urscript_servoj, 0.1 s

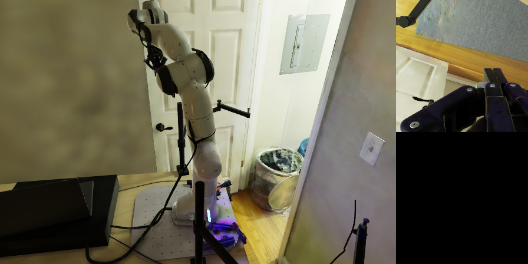R joints -1 -9 103 -78 9 78 -12, 185 -509 510, -1 5 -100, 89 45 1, 0. Camera 140 842 954, -11 -85 -52, -99 13 0
servoj([-0.0114, -0.1623, 1.7973, -1.3675, 0.1545, 1.3651, -0.2143])
rq_move(255)

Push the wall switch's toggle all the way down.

servoj([-0.1307, -0.1380, 1.7480, -1.4290, 0.1304, 1.4269, -0.1695])
